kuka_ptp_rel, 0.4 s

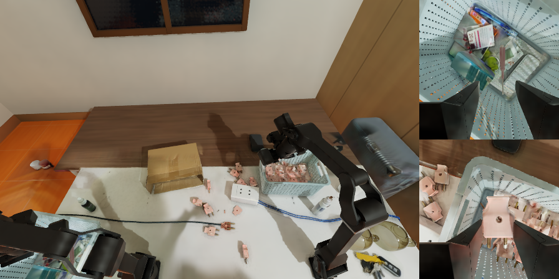R joints 15 102 94 -65 0 -1, 380 -208 160, 28 6 -96, 28 -96 2, 27. L joints 81 85 88 -82 -1 54, 43 592 211, 2 20 -98, 45 -88 -17, 40. Camera -74 67 817, 66 1 -75, -2 -100 -3

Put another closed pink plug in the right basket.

R: PTP_REL {A1 -11.78, A2 1.02, A3 -10.72, A4 6.02, A5 0.51, A6 7.02}
R: GRIP(16.6)
L: GRIP(39.7)
